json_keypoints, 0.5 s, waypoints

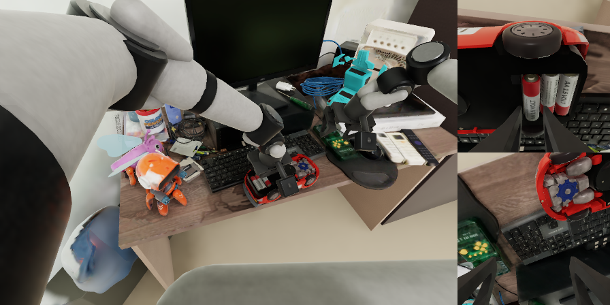R 544 -240 159, 20 18 -96, -1 98 18, 69. L 477 -39 73, 20 7 -98, -38 93 -2, 19. Base. Camera 63 61 586, 70 0 -71, -2 -100 -1
{"right": {"points": [519.2, -261.5, 274.2, 544.3, -283.5, 150.7, 543.1, -196.0, 166.9]}, "left": {"points": [453.1, -47.2, 190.5, 469.8, -21.1, 72.9, 484.7, -57.5, 73.5]}, "base": [0.0, 0.0, 0.000]}

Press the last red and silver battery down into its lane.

{"right": {"points": [519.2, -261.5, 274.4, 544.3, -284.1, 150.8, 543.1, -195.5, 167.2]}, "left": {"points": [447.0, -50.6, 200.5, 467.7, -33.3, 83.2, 475.1, -51.9, 83.5]}}
